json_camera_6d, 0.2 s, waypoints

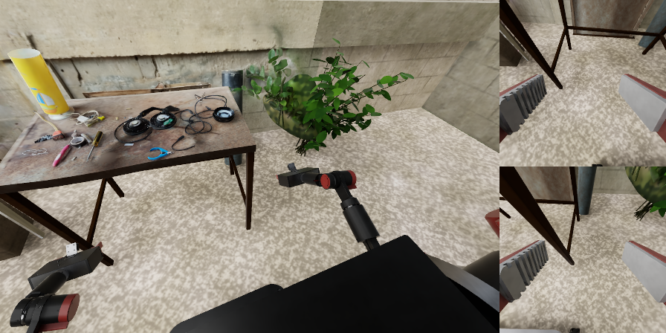R 163 38 919, -28 -3 96, 94 -22 27, 70. L -572 293 713, -30 -7 95, 93 -26 28, 70. Base. Head -20 48. Camera 569, 2 -68 -74
{"right": {"position": [0.163, 0.038, 0.919], "rotation": [-0.207, -0.974, -0.089, 0.938, -0.224, 0.265], "gripper": 0.070}, "left": {"position": [-0.572, 0.293, 0.713], "rotation": [-0.227, -0.964, -0.139, 0.926, -0.258, 0.276], "gripper": 0.070}, "base": [0.000, 0.000, 0.000], "head": [-0.348, 0.836]}

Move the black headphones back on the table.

{"right": {"position": [0.164, 0.028, 0.909], "rotation": [-0.207, -0.974, -0.089, 0.938, -0.223, 0.265], "gripper": 0.070}, "left": {"position": [-0.572, 0.283, 0.703], "rotation": [-0.227, -0.964, -0.139, 0.926, -0.258, 0.276], "gripper": 0.070}, "base": [0.000, 0.000, 0.000], "head": [-0.348, 0.836]}
